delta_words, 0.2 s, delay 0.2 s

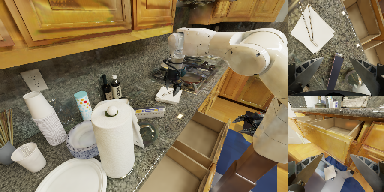R 667 679 597, -87 50 6, 7 0 100, 78. L 168 411 652, -2 100 4, 35 4 -94, 77. Camera 580, 0 57 82, 100 0 0

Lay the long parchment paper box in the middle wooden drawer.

R left 3 down 1 near 36 ccw 1 close 1 L left 74 down 12 near 30 tipnear 4 cw 11 tipleft 8
